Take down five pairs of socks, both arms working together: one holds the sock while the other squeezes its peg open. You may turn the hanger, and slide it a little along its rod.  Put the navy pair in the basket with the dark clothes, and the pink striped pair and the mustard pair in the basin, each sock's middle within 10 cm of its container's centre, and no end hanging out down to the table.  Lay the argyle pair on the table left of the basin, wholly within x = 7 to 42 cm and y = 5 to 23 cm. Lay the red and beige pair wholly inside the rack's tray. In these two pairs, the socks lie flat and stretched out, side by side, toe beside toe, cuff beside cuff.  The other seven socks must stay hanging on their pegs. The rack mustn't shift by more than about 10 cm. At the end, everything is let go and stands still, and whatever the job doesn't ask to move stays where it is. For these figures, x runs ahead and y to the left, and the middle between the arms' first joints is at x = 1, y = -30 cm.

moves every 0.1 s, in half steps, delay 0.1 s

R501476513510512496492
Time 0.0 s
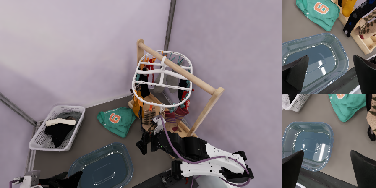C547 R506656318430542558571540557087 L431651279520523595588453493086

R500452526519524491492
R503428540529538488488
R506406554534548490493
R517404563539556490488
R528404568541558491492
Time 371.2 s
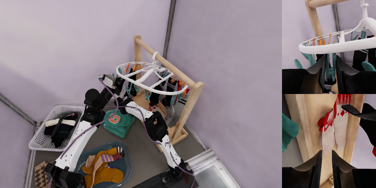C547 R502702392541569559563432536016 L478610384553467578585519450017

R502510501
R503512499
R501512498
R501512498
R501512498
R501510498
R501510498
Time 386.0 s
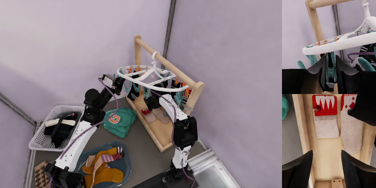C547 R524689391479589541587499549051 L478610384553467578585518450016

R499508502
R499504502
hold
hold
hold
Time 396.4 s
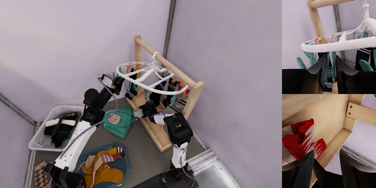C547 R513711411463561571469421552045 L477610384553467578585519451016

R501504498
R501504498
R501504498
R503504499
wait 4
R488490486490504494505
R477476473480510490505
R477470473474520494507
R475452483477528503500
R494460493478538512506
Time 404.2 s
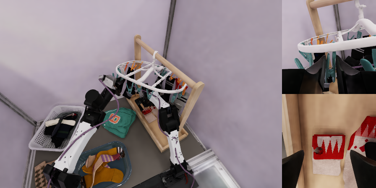C547 R511714409476592531580501560085 L479609381550467580587518453017

R500512500501502503500 L524514473500474500500
R502526501503504503500 L524520480502474501500
R503526499 L516520492499480502500
R505534493 L516518492501482503500
R507528494501504503500 L516516492501484503500
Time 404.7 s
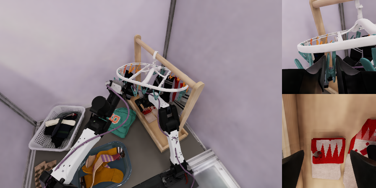C547 R511717410476592532580501560085 L484609375541467585591519464017

R506528496503506503500 L520516489500484500500
R508524490501506503500 L516514494500486500500
R507516494501506503500 L509514499500490500500
R507508499503506503500 L507514503
R508510497503506503500 L507514505
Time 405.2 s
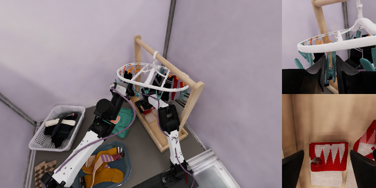C547 R511722410475591533581500559085 L486610373535468588593519470017

R509516493501506503500 L505514504
R510514491501506503500 L505512504
R509504493501506503500 L507512505
R509498493501506503500 L504512506
R509494493 L504510506
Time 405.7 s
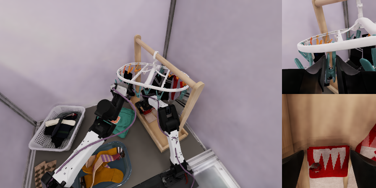C547 R511725410475591534581501559085 L486610373534467588594520471017

R509494493 L502508505
R510494491 L502508505
R510492491 L502508505
R508492492 L502508505
R504492495 L502508505
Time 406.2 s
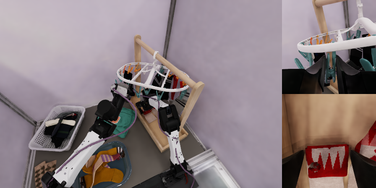C547 R512725409475590535582501557085 L486610373534467588594520471017

R500492500 L502508505
R498494499 L502506505
R498496499 L502508505
R498496499 L502506505
L502506505
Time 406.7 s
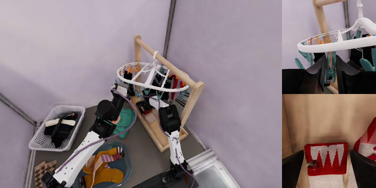C547 R512724409475590535583501556085 L486610373534467588594519471017

L502506505
L503506503
L503506503
L504504502
L504504502
L504502502
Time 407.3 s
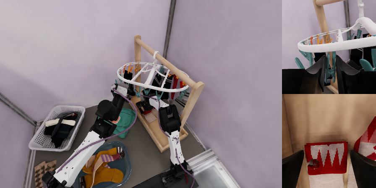C547 R512724409475591534583501556085 L486611373533467588594519472017

hold
hold
hold
L502496496
L502496496
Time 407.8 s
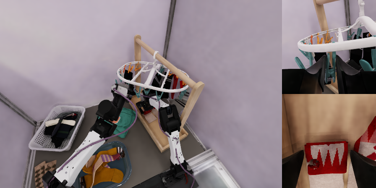C547 R512724409475591534583501556085 L486612373533467589594519472017

L501496498
L501496498
L502496496
R499498502500500500495 L502496496
R499498502500500500495 L501498498
R499498502502500501492 L501498498
R499500502502500501492 L501498498
R500502500500500500492 L501498498
R500502500500500500492 L501498498
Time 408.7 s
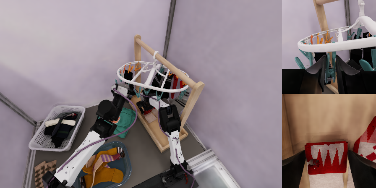C547 R512724409475590535583501556074 L486612373533467589594519472017

R500500500500500500492
R500502500500500500492 L501498498
R500502500500500500492 L501498498
R500502500500500500495
R500500500500500500506
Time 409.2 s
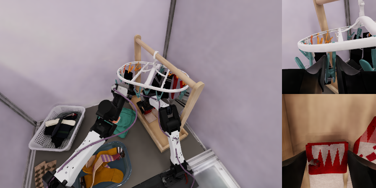C547 R512724409475590535583501556071 L486612373533467589594519472017

hold
hold
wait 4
R499486497506500502500
R500472496508500506500
R500460494512500507500
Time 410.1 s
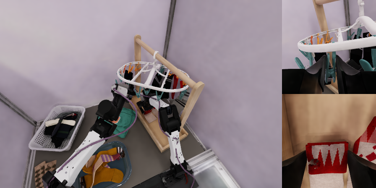C547 R512723409475590535583501556071 L486612373533467588594519472017

R501454492514502508500
R499458491515502511500
R500464489513502510500
R500468489512502512500
R499468493512502512500
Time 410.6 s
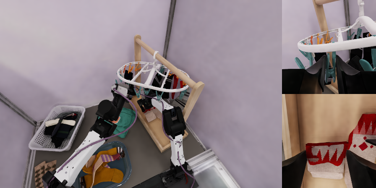C547 R513712408471584545583498556071 L486612373533467588594519472017

R498482495507502509500
R499494497503502508500
R498508499
R500516496
R502518496
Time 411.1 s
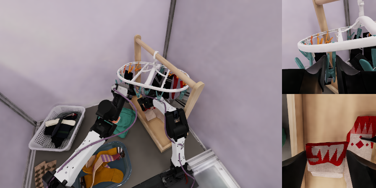C547 R512707408469581549583498556071 L486612373533467588594519472017

R502518496
R502514496
R501510498
R500506500
R500506500
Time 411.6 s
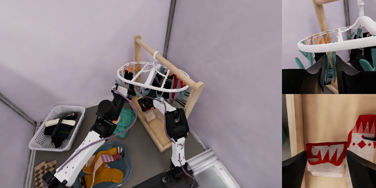C547 R512709407468581548583500555071 L486612373533467588594519472017

R500504500
R500504500
R501504498
R501504498
R501504498
R501504498
R501504498
R501504498
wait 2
R504476491509504504500
R507452483518508510500
R510424476527510513500
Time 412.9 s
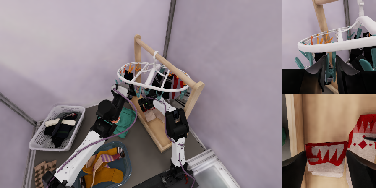C547 R513711404468582548584501554071 L486612373534467588594519472017

R506388485538514518500
R504374495545516521500
R503382493545516521500
R510400482542518518500
R513410475541520517500
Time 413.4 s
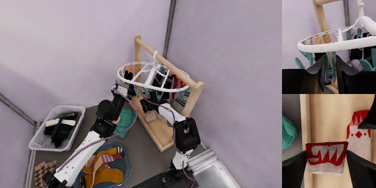C547 R516694398463567565587501549071 L486611373534467588594519471017

R517414470540522514500
R516414468540522514500
R514426467534520512500
R519442465528520510500
R524460464521518507500
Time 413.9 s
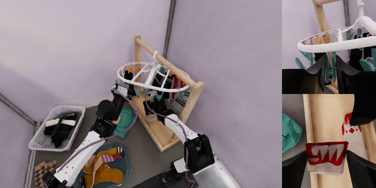C547 R520683388466551579592500539071 L486611373534467588594519471017

R527474461516516504500
R519480475512512503500
R516482476510512502500
R513484479508510501500
R514488476508510501500
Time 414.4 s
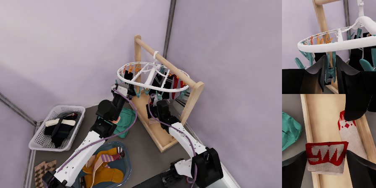C547 R524681381470547583594500534071 L486611373534467588594519471017

R511488483507508499500
R511490485507508499500
R509492489505506498500
R511498485503506499500
R511494485504506500500
